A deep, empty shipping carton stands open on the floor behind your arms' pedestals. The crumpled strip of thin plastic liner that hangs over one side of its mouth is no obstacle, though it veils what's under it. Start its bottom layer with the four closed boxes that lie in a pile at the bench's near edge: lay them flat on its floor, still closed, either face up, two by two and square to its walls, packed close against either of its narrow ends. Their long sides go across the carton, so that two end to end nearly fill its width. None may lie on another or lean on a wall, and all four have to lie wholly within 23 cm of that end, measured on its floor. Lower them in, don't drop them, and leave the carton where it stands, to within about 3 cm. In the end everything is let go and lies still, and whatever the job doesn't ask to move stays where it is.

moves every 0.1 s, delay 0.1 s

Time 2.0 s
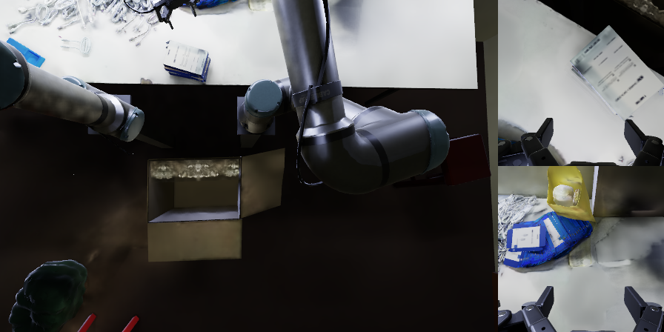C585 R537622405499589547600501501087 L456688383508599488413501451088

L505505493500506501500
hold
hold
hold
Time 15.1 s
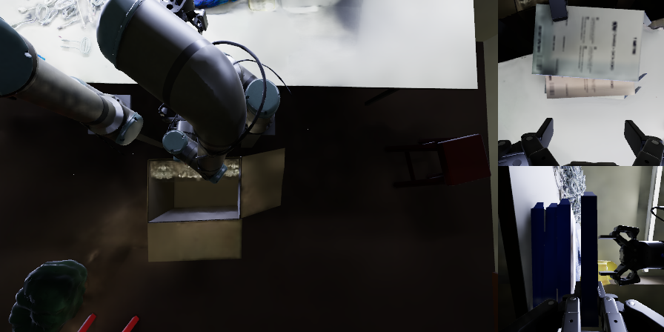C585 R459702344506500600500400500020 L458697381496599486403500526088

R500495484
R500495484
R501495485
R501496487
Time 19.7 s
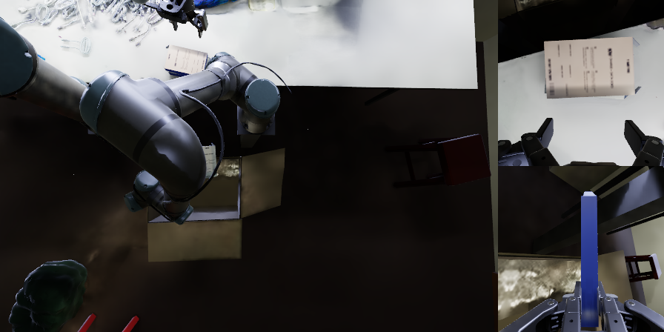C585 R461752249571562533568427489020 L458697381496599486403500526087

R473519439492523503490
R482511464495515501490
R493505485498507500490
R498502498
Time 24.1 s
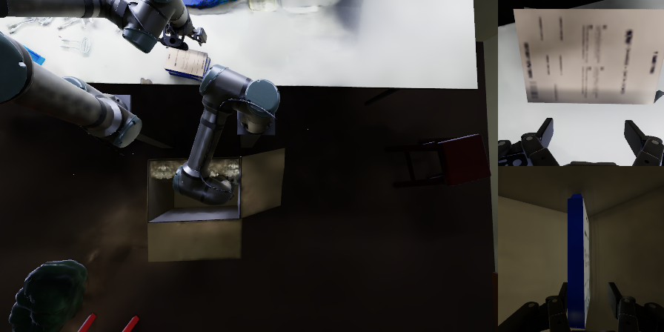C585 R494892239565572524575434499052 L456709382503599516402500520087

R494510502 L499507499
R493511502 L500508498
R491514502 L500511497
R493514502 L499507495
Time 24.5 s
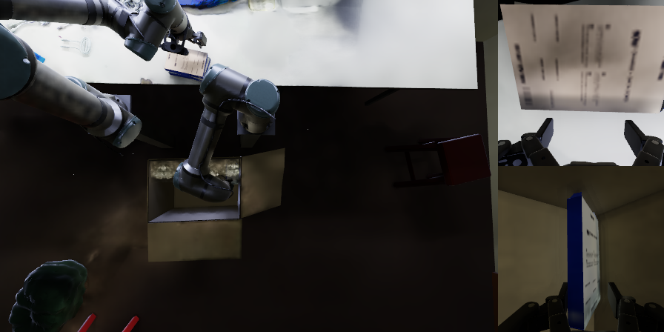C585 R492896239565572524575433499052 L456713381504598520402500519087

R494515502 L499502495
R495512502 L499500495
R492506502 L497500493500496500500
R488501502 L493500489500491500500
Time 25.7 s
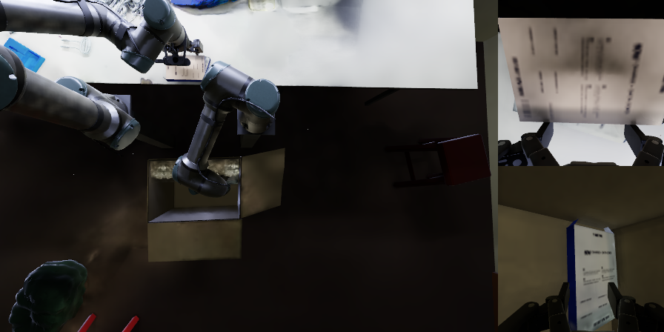C585 R486901246564571529575433498052 L451714372500598520400500499087

R499500511502498500500 L501493504
R499500511502498500500 L501489508
R499500510 L501490508
R505500504 L501493506498502500500
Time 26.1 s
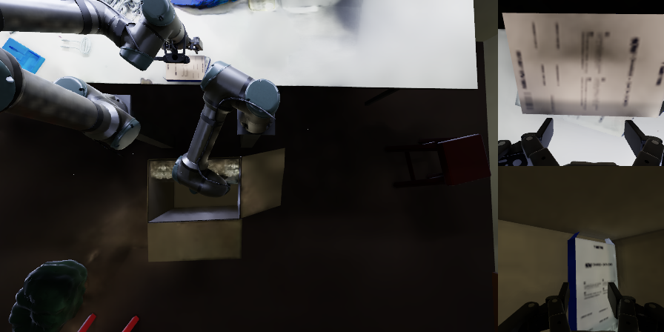C585 R486901250563570532575433499052 L451712373500598520400500499087

R511500500 L503494504496503501500
R516499499 L504492505494504501500
R515500500 L504493504494503500500
R509500500 L502494504494503500500
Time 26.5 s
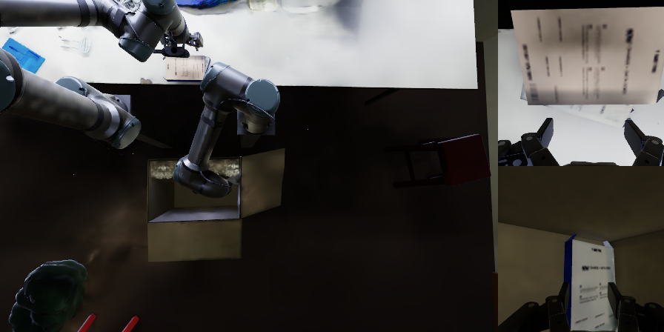C585 R489901251563570533575433499052 L452710375499599516400499502087

R505500500 L503494504495503500500
R500498502 L504492506493504501500
R498497502 L504491506492505501500
R497496502 L504491506491505501500
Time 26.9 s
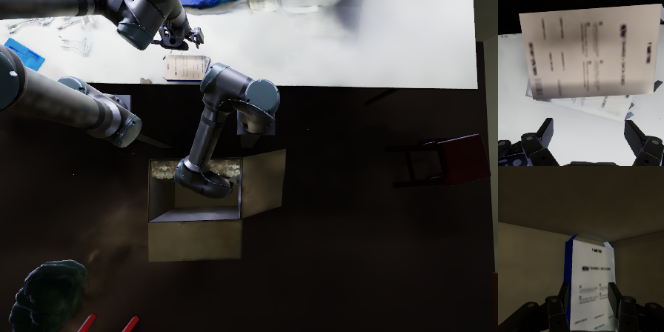C585 R490901251563571533575434499052 L453707377499600507400499507087

R496496501 L504492505493505500500
R496497500 L503494505494503500500
R497495500 L502495504496503500500
R498494499 L502496503497502500500
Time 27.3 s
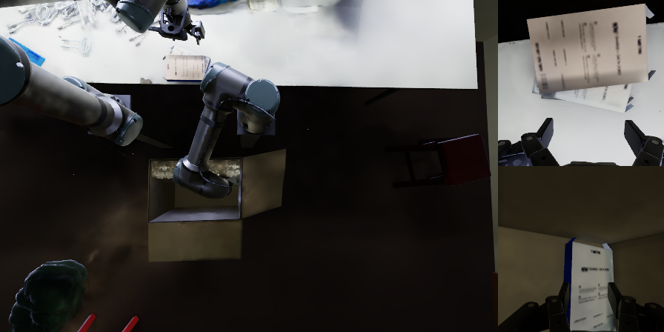C585 R489900251563570533575433499052 L454705378499600498401499512087

R498492499 L502496502497502500500
R497493499 L502497502497501500500
R498494500 L502497502497502500500
R498495499 L502497502
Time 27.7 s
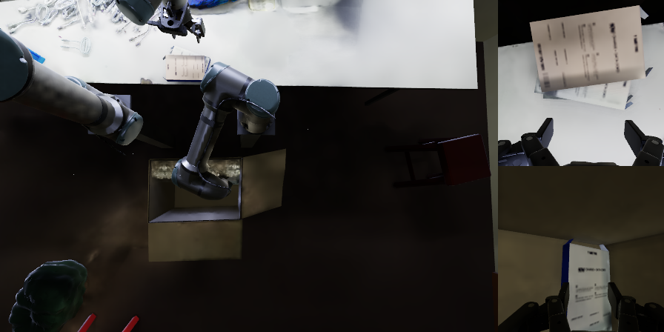C585 R489897252563570533575433499052 L455703379499600494401499515087

R498495499 L501497502498501500500
R498495499 L501498502498501501500
R498496499 L501498502
R499497499 L501498501498501500500
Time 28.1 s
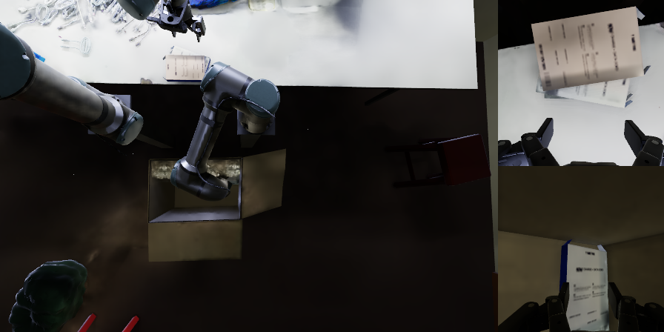C585 R489896251563570533575433499052 L455703380498600491401499516087

R499497499 L501498501
R499497499 L501498502
R498496499 L501499502499501500500
R498497499 L501499501
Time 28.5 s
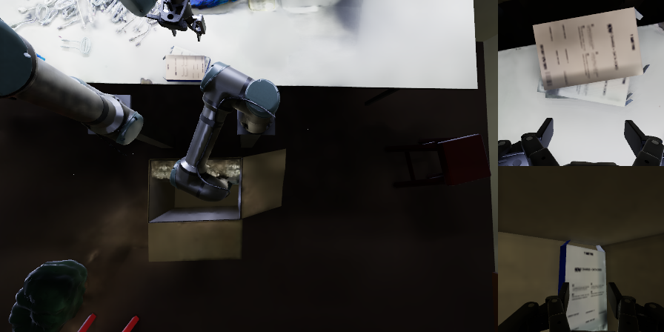C585 R488895251563570533575433499052 L456702380498599489401500517087

R498497500 L501498501
R499497500 L501498501499501500500
R499497499 L501498501
R499497499 L501498501498501500500
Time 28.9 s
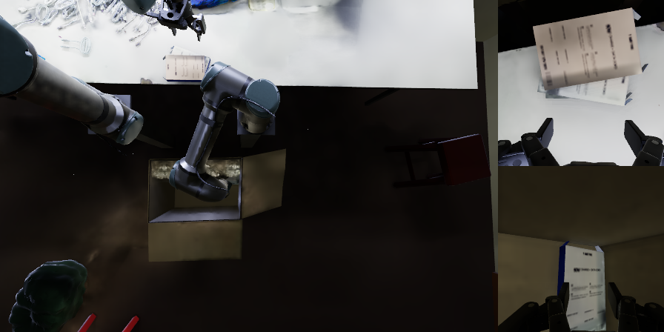C585 R488894252563570533575433499052 L456702380498599488402500518087

R499497499 L501498501
R499496499 L501498502
R498497499
R498499499
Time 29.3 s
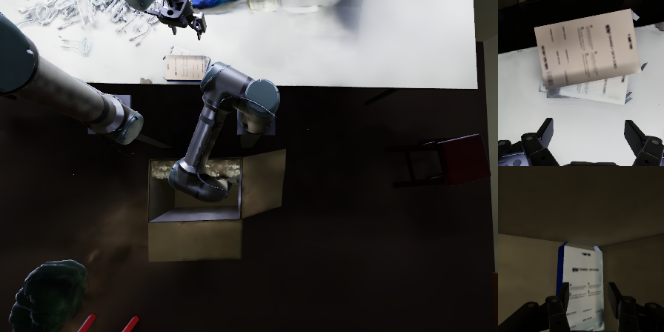C585 R488893252563570533575433499052 L456701381498599487402500519087

hold
hold
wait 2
R497496498501499500500
R490483494501497500500
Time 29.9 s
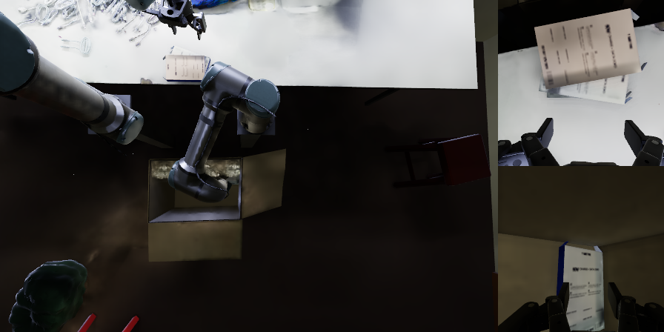C585 R488893251563570533575433499052 L456701381498599487402500519087

R479464489501493501500
R469444486500489501500
R461426486501485500500
R457409489501483499500
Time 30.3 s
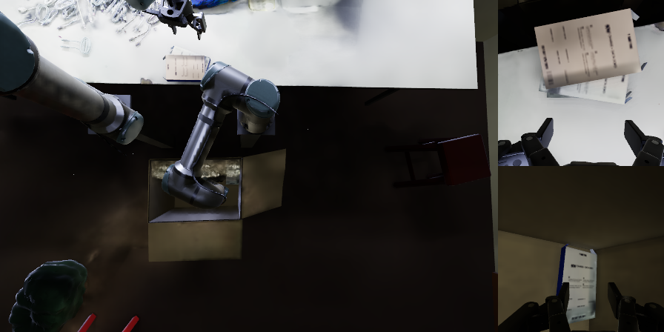C585 R482882248560570539575434504052 L456701381498599487402500519087

R456394496502481498500
R458384505503480498500
R461377514503479497500
R466376523503479496500
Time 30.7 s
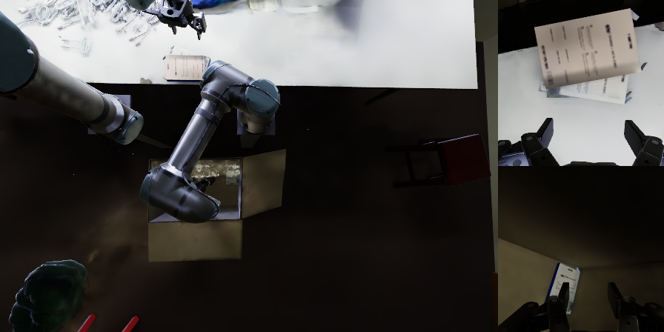C585 R466845247550568554571432519052 L456701381498599487402500519087

R472379531503480494500
R478388536504481494500
R484401538504483494500
R489419536503486495500
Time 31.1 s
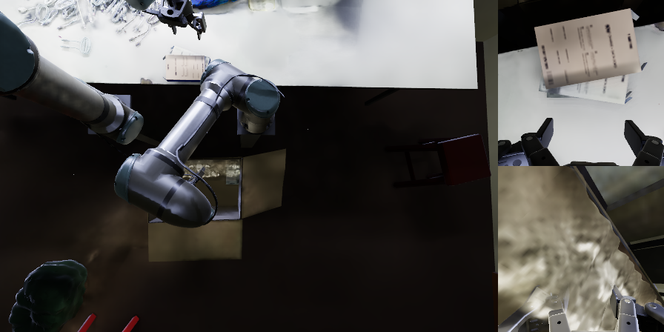C585 R454796259537561570558426534052 L456701381498599487402500519087

R493440529502490496500
R496463518501494498500
R499484508
R500496502
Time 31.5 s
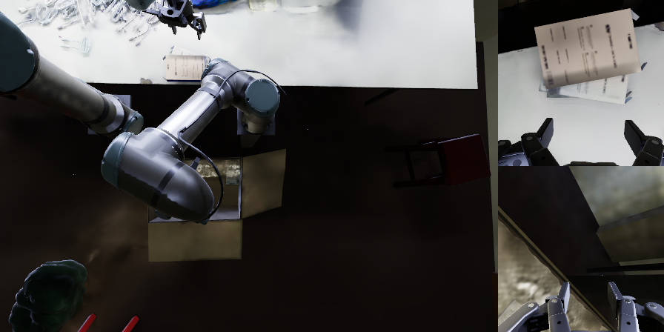C585 R452776268531558576550422539052 L456701381498599487402500519087

hold
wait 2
R500491511503498499500
R500467541509493496500
R501434582517486491500
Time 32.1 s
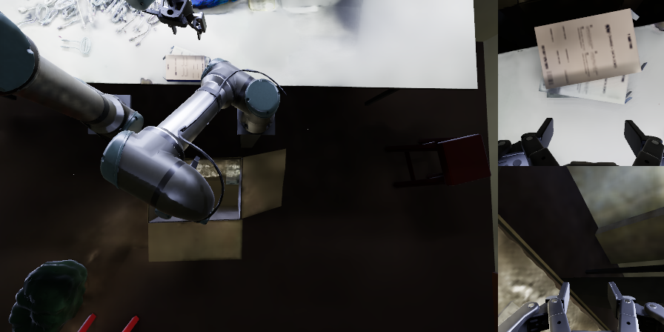C585 R452775269531557576549422539052 L456701381498599487402500519087

R501405613523480486500
R501433578517486490500
R502426581518485488500
R503416590520483484500
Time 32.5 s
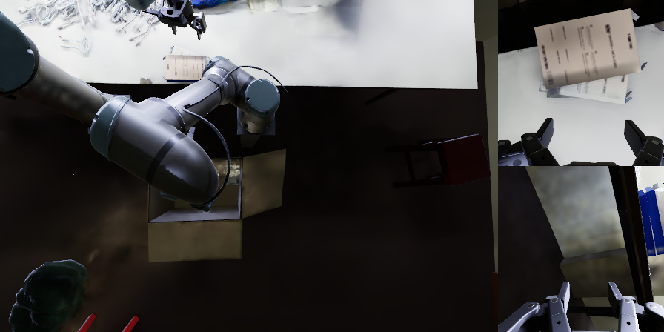C585 R451746303519532593531408525052 L456701381498599487402500519087

R503426578517485485500
R502439562514487485500
R502446554513488485500
R503446554513488486500
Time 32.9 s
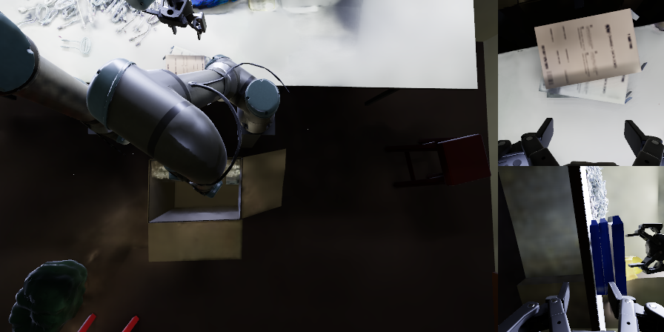C585 R452720330504508600509401508052 L456701381498599487402500519087

R501477523506495494500
R501495506
hold
hold
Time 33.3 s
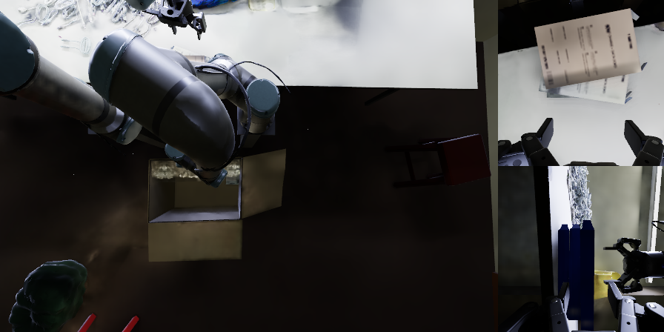C585 R452710340497500600500400500052 L456701381498599487402500519087

hold
R500500506
R500500512
R500500517
R500500516
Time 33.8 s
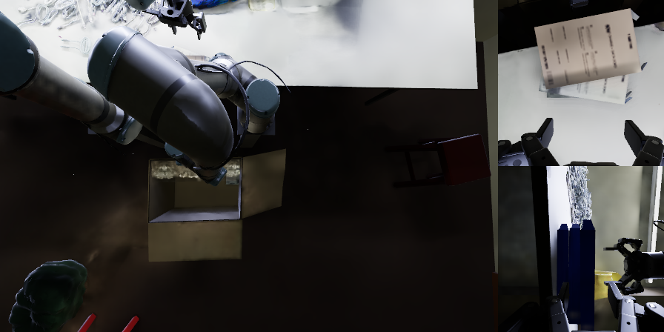C585 R452710343498500600500400500052 L456701381498599487402500519087

R500500516
R500499515
R500499510500500500460
R500500504500500500460
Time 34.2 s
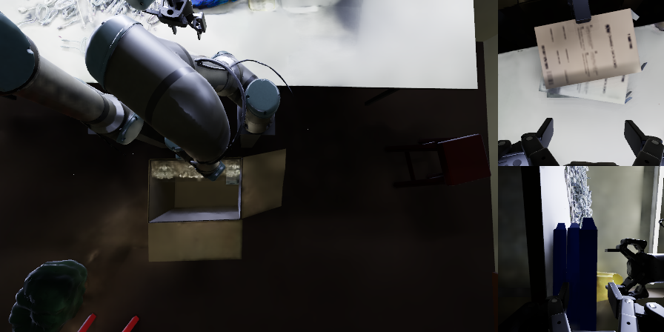C585 R452710348498500600500400500051 L456701381498599487402500519087

R500500500500500500460
R500500500500500500465
R500500500500500500480
R500500500500500500480
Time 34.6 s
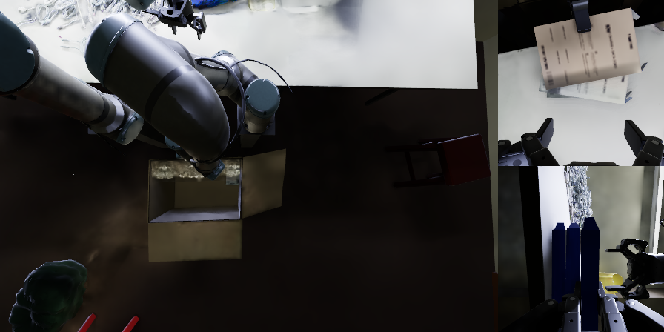C585 R452710349498500600500400500020 L456701381498599487402500519087

R500500500500500500480
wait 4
R500494500
R500488500
R500488494
R500493489
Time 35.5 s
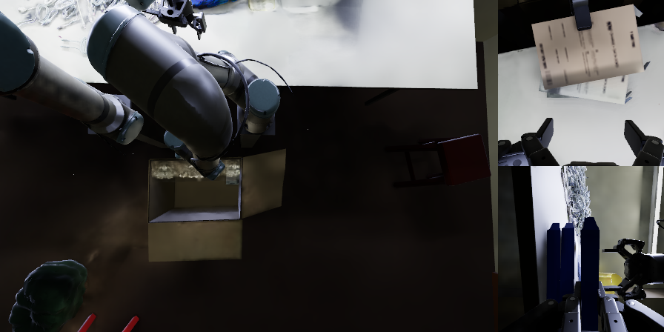C585 R452708349498500600500400500020 L456701381498599487402500519087

R499497484
R498497483
R498497483
R499496483
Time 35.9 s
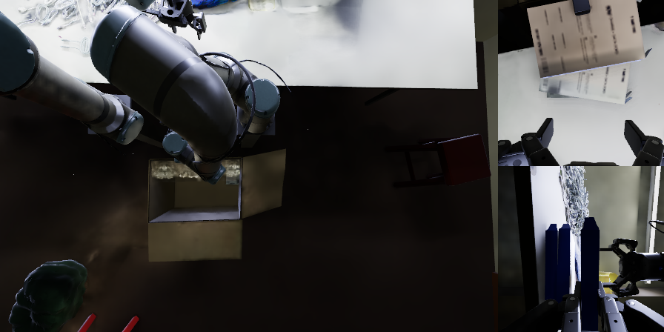C585 R452706344498499600500400499020 L456701381498599487402500519087

R499496484
R499496484
R499498489
R500498490
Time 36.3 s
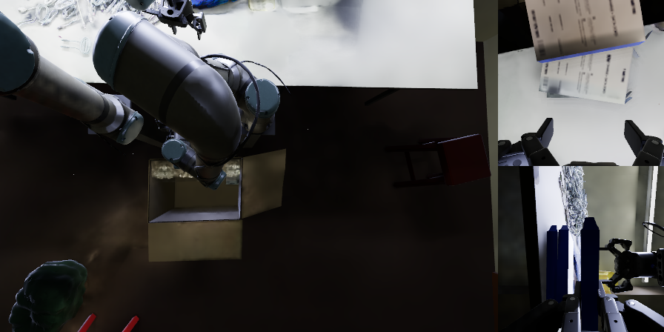C585 R452705338498500600500400499020 L456701381498599487402500519087

R499498490
R499497488
R499498489
R500498490
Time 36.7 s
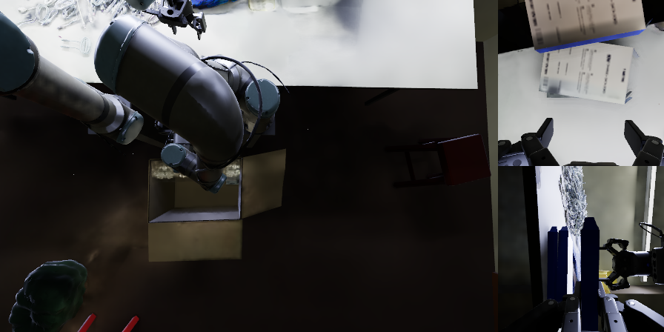C585 R452704334498500600500400500020 L456701381498599487402500519087

R499498491
R499498492
R499499492
R500499493
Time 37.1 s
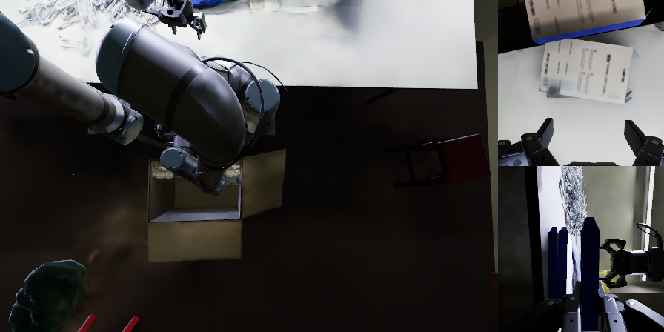C585 R451703331498500600500400500020 L456701381498599487402500519087

R500499494
R500499495
R500499495
R500499495
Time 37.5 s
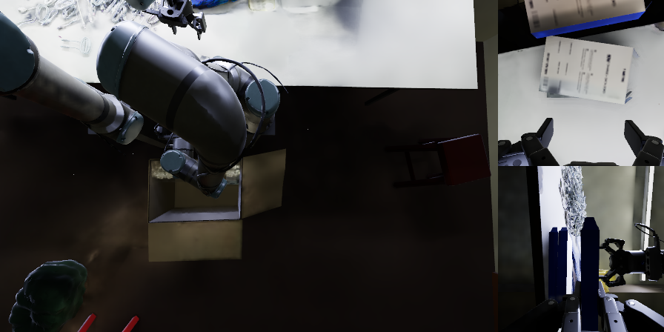C585 R451703329498500600500400500020 L456701381498599487402500519087

R500499496
R499499496
R499499496
R499499496
